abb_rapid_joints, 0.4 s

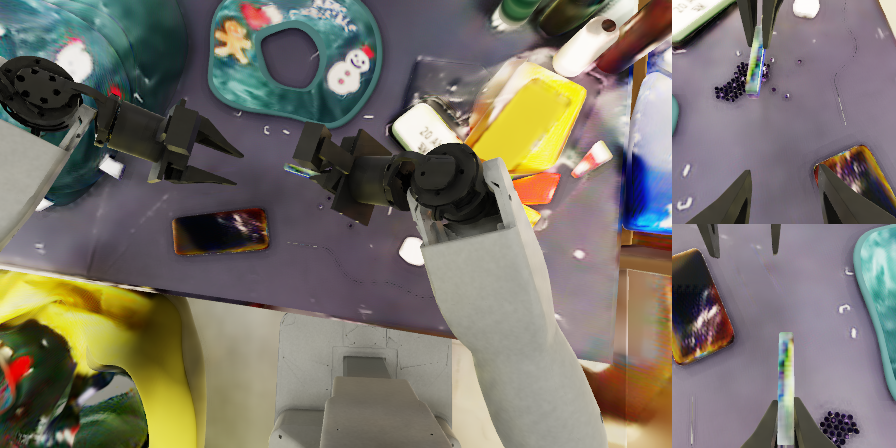R joints 3 -4 26 110 38 -40 66, 440 102 113, 22 70 -68, 95 -31 0, 9. L joints 8 53 -24 -98 12 2 79, 448 225 121, -17 -75 -64, -98 21 1, 40. Camera 313 63 583, 12 3 -99, 2 -100 -3
T_ROB_R: MoveAbsJ [2.6,-4.0,25.7,109.7,38.0,-40.4,66.2], vmax, fine, tool0;
T_ROB_R: g_MoveTo 8.5;
T_ROB_L: MoveAbsJ [8.4,53.2,-24.3,-98.2,12.3,1.6,78.7], vmax, fine, tool0;
T_ROB_L: g_MoveTo 39.5;

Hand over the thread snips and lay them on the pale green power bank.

T_ROB_R: MoveAbsJ [5.7,-3.5,20.0,111.1,37.2,-40.8,62.9], vmax, fine, tool0;
T_ROB_R: g_MoveTo 0.0;
T_ROB_L: MoveAbsJ [8.6,53.3,-24.4,-98.3,12.2,1.4,78.5], vmax, fine, tool0;
